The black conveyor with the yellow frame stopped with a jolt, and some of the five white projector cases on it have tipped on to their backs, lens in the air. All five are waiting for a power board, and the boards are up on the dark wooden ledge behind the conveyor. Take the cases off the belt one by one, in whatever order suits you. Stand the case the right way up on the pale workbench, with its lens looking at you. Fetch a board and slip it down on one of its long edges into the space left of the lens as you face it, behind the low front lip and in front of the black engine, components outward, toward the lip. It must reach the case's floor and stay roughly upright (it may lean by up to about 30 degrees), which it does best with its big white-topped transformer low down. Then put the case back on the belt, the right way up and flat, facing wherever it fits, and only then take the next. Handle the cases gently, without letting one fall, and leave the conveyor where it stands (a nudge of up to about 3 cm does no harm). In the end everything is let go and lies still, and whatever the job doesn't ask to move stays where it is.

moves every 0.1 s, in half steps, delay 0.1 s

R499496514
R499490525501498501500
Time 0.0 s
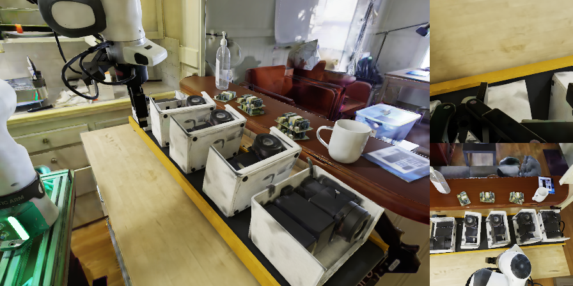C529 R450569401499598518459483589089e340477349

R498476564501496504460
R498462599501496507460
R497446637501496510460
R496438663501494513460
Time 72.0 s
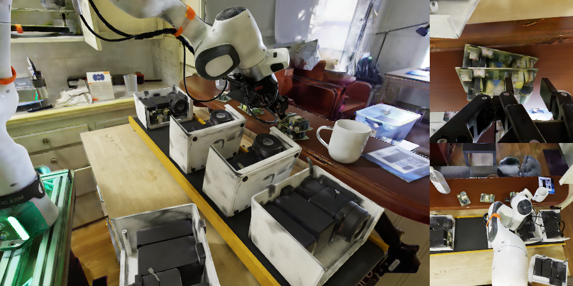C529 R555571426552581527453500589038e417481381

R494496500
R496496498
R496498498
R496498498
R496502498
R496502498
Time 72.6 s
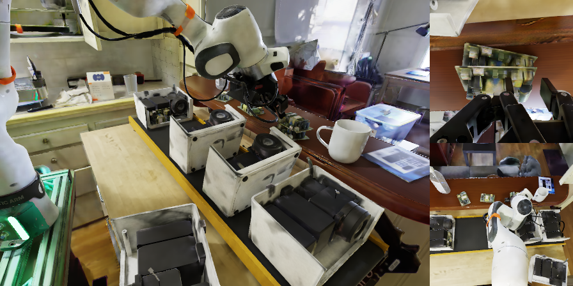C529 R554571426551581527453500588038e416481381

R496502498
R496502498
hold
hold
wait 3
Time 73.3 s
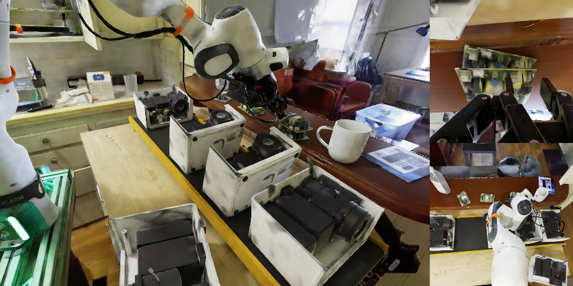C529 R554571426551582527453500588038e416481381

hold
R508508503500502500500
R515516508499502501500
R519524510
R523530511
R526530511
R529524511
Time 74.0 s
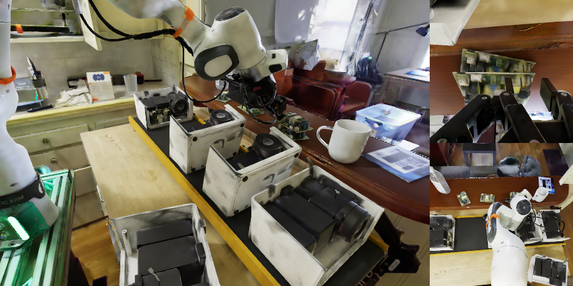C529 R553573427550582526453500589038e416481381

R531516510
R529510509
R526506508
R525504507
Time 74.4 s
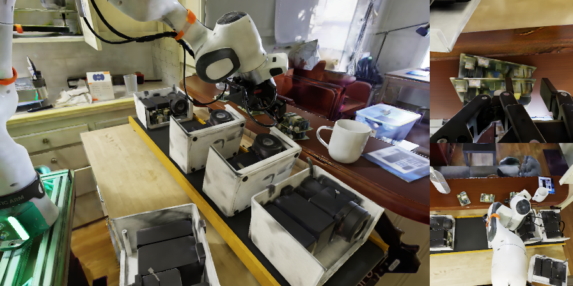C529 R554575427550583526453500588038e418482382

R525504507
R522506507
R518506505
R511504503
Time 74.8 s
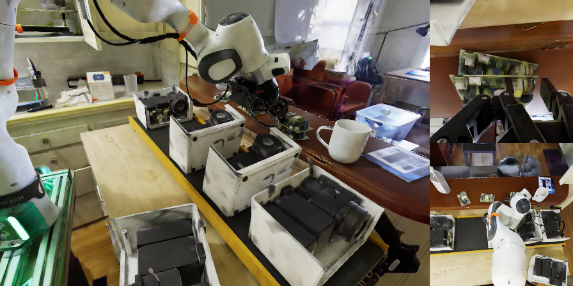C529 R556575428550582526454500589038e419483382

R506500500
hold
R497496497
R496498498
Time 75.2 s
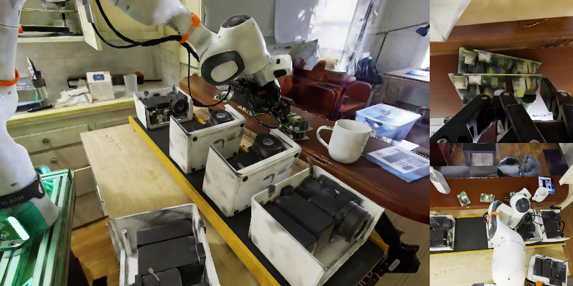C529 R558576428551582526454500589038e420484383

R496498498
R494498500
R494498500
R494498500
R494498500
R496498498
R494498497
R494498497
R494498497
R494500497
R494500497
R496502498
R496502498
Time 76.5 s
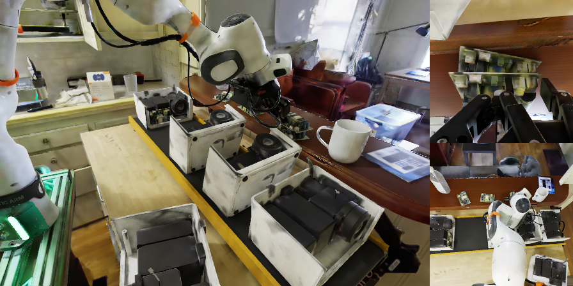C529 R557575428551582526454500589038e420484383

hold
hold
hold
hold
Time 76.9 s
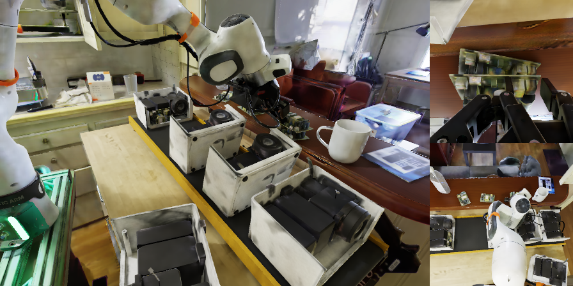C529 R557576428551582526454500589038e420484383

hold
R501500501500500500463
R501500501500500500463
R501500501500500500466
R501500501500500500476
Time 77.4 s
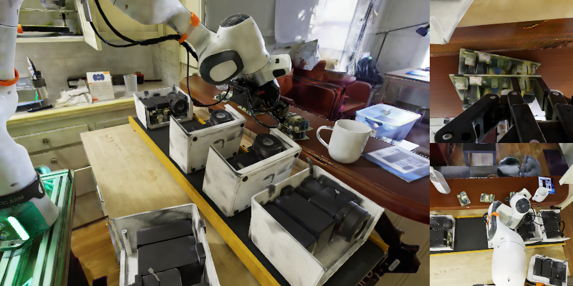C529 R557576428551582526454500589024e420484383

R501500501500500500476
R501500501500500500476
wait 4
R499488499
R496476498
R485448486507504499490
R474424477516508499490
R454408449540520499490
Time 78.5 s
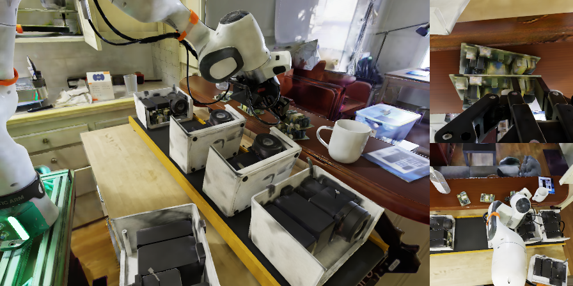C529 R557572428552581526455500589024e418482382

R438404432558528499490
R442428439547522498490
R434432430550524498490
R446456452537516499490
